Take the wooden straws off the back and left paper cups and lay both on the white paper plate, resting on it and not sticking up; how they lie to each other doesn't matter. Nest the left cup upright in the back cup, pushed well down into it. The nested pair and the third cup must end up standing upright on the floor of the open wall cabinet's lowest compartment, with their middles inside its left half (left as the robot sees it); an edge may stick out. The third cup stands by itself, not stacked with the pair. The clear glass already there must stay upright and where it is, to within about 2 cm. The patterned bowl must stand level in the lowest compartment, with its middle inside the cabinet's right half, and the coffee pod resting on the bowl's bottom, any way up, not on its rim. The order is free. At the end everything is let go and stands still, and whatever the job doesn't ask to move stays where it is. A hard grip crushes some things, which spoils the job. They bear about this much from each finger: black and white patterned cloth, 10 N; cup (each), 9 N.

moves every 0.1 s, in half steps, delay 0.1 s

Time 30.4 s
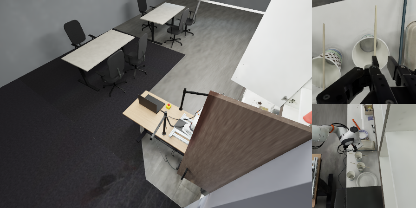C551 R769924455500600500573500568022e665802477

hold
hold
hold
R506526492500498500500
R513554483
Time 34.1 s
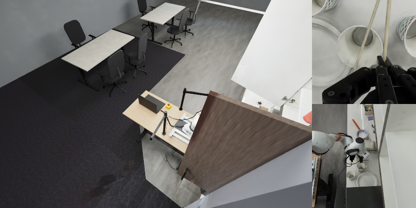C551 R763933424498600493558507581006e670807468

R455504332490464510495
R461518331490462510495
R465532331488460508495
R472574355492472506495
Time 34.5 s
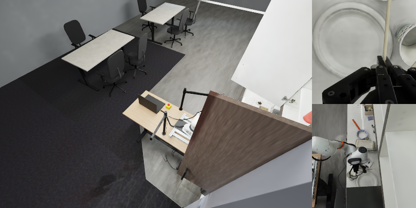C551 R752935399495599487541514590006e669809461

R479610379496484502495
R488632414500492500495
R499638438
R508608460
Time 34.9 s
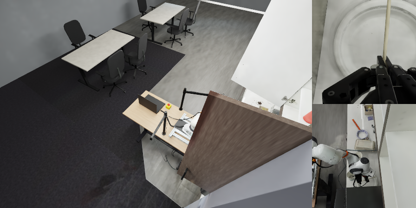C551 R745951382494599484532517593006e673817451

R517576471
R521546477
R523530481
R521514481
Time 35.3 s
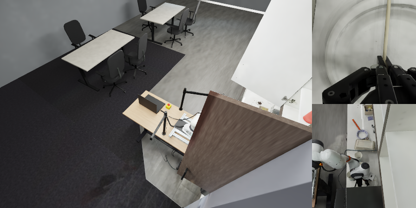C551 R744965380494599485531516594006e678825446

R517504483
R517496485
R515494485
R515492487
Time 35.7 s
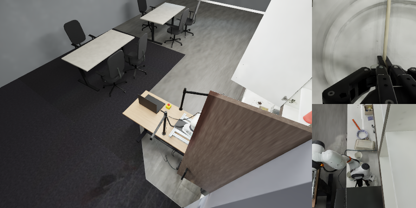C551 R745967379494599485530516594006e679827445

R515494487
R512496490
R508498494
hold
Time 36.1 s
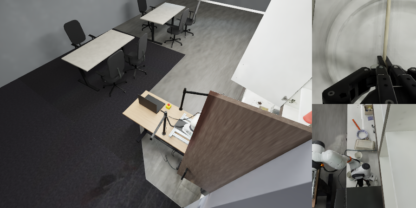C551 R746966378495599484530517594006e679827444

hold
R498500504
R498500504
R498498504
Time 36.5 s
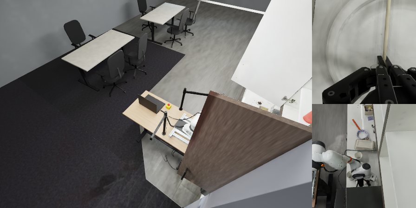C551 R747967377495599484531517594006e679828444

R500498504
R500498504
hold
hold
